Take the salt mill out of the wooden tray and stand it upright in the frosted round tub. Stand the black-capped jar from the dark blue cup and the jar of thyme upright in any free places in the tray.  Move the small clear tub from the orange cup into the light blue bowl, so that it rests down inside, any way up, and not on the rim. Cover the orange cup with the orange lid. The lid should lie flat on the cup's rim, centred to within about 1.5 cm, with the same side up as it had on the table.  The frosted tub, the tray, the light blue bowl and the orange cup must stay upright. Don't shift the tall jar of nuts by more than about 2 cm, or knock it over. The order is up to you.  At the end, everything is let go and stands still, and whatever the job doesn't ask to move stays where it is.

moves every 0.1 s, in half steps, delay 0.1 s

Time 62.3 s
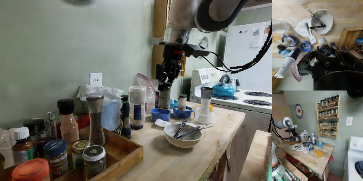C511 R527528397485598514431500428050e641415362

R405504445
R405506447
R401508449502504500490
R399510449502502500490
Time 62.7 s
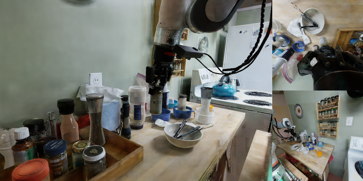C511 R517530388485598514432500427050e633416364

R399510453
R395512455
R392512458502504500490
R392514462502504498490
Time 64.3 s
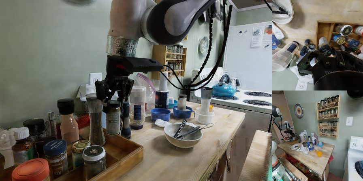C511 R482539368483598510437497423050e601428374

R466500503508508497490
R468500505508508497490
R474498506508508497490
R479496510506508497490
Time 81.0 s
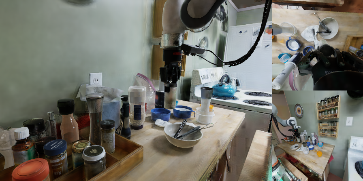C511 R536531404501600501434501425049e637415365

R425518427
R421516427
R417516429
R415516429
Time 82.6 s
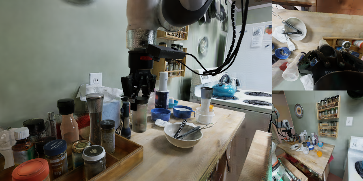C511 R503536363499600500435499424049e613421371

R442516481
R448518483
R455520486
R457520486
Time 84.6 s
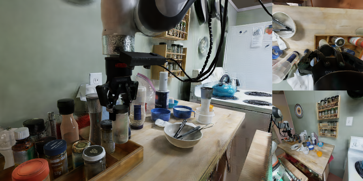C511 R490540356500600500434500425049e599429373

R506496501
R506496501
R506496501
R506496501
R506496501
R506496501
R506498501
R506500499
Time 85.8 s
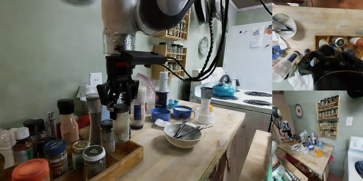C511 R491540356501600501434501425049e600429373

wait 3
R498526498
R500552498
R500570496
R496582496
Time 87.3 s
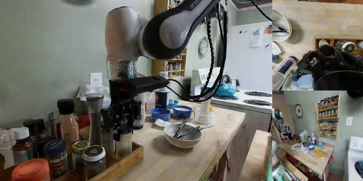C511 R493556356501600500434501424049e594432374

R486512497500500502535
R486512497500500502535
R488512497500500502535
R490510499500500500529
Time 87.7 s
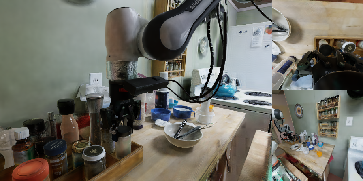C511 R492556356500600501435501424067e594433374

R492508499498500500520
R494506499498500500512
R496502498
hold
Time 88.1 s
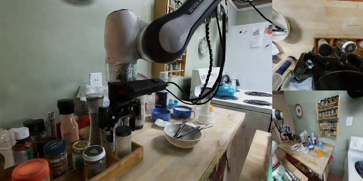C511 R491557356500600500434500425084e593434374

hold
hold
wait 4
R502454500
R502408500
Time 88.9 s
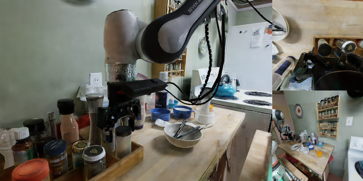C511 R490556356499600500434500425084e595432374

R513364493
R529334483
R533370485
R533418489
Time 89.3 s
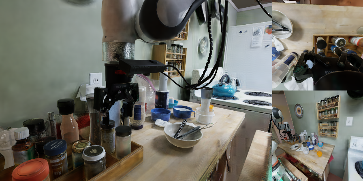C511 R490536354498600501433499425084e599429373

R528466495
R524496500497498494500
R522506500497498494500
R520506500497498494500
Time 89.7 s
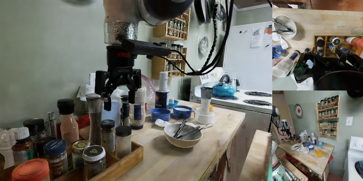C511 R491534354499600501434500425084e603427371

R516502501
R510498501
R506496501
R504496500
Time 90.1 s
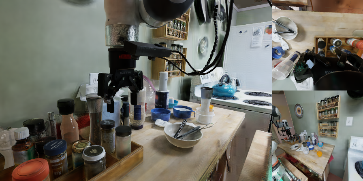C511 R493535354501600500434500425084e603426371

R504494500
R504494500
R502496500
R502498500
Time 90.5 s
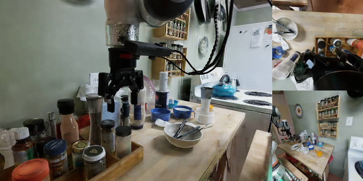C511 R493534354501600500434500425084e603426371

hold
hold
hold
hold
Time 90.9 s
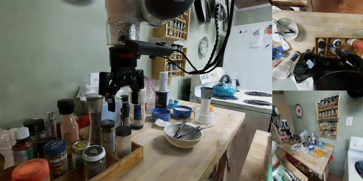C511 R493534354501600500434501425084e603426371

hold
hold
hold
hold
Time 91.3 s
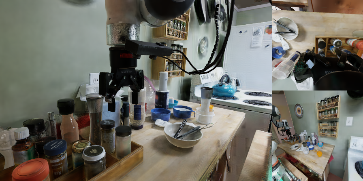C511 R493534354501600500434501425084e603426371

hold
hold
hold
hold
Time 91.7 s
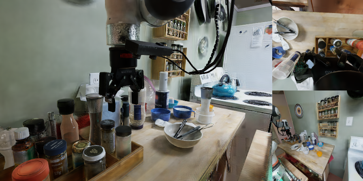C511 R493534354501600500434501425084e603426371

hold
hold
hold
hold
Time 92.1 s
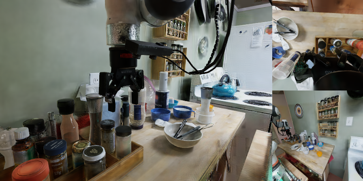C511 R493534354501600500434501425084e603426371

done
